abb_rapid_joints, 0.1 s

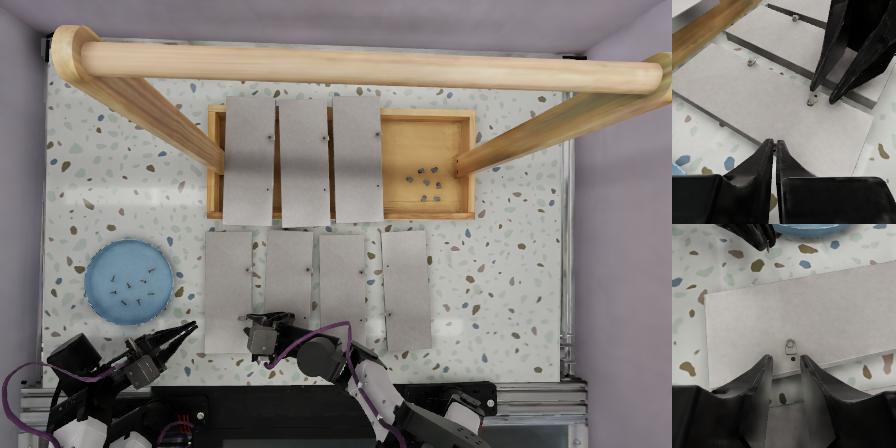R joints 61 114 35 62 -15 -4, 183 113 35, 22 94 -27, 97 -23 -1, 22. L joints 29 64 13 -28 79 78, 188 223 68, 50 -85 -18, -86 -51 2, 5. Camera 378 -20 900, 1 -6 -100, -2 -100 5
T_ROB_R: MoveAbsJ [60.6,113.6,35.5,62.1,-15.3,-4.2], vmax, fine, tool0;
T_ROB_R: g_MoveTo 22.1;
T_ROB_L: MoveAbsJ [28.8,63.9,13.2,-28.0,79.0,77.8], vmax, fine, tool0;
T_ROB_L: g_MoveTo 4.5;

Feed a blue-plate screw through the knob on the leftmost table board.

T_ROB_R: MoveAbsJ [60.7,113.0,35.4,62.9,-14.3,-3.8], vmax, fine, tool0;
T_ROB_R: g_MoveTo 20.9;
T_ROB_L: g_MoveTo 0.0;
